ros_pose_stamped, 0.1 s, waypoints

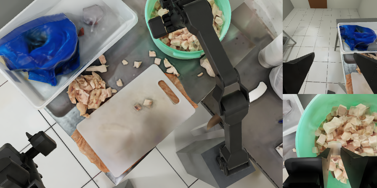R 494 -277 214, 32 -3 -95, -10 -99 -1, 18. L 348 307 340, 74 17 -65, 23 -97 0, 86. Camera 180 15 1226, 15 -8 -99, -48 -88 0
right_pose: {position: {x: 0.4944, y: -0.2770, z: 0.2140}, orientation: {x: 0.985, y: -0.051, z: 0.164, w: 0.005}}
right_gripper: {position: 0.0181}
left_pose: {position: {x: 0.3482, y: 0.3073, z: 0.3399}, orientation: {x: -0.903, y: -0.105, z: -0.415, w: 0.045}}
left_gripper: {position: 0.0860}

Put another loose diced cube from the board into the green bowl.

right_pose: {position: {x: 0.4954, y: -0.2768, z: 0.1991}, orientation: {x: 0.988, y: -0.052, z: 0.143, w: 0.004}}
right_gripper: {position: 0.0145}
left_pose: {position: {x: 0.3480, y: 0.3073, z: 0.3390}, orientation: {x: -0.903, y: -0.102, z: -0.414, w: 0.045}}
